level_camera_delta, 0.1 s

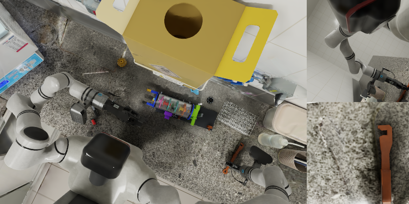R 394 921 -231, -5 100 -7, 82 0 -57, 21. L -52 636 -3, 88 6 -46, -27 87 -41, 33. Camera 933, 0 99 11, 100 0 0

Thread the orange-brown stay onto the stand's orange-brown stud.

R500500500500500500499 L490503506512506489501
